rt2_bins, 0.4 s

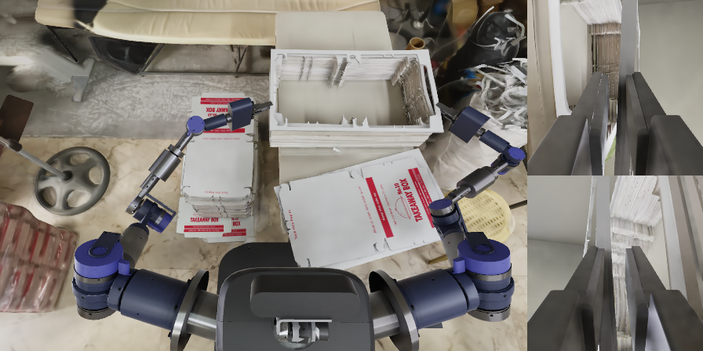R 691 -634 192, 75 64 -14, 1 -22 -97, 11. L 704 43 185, 41 -90 -11, -2 -13 99, 9. Camera -11 58 1212, 37 0 -93, 0 -100 -1

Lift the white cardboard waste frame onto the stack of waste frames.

0 147 127 116 128 136 128 255 147 127 117 128 136 128 255
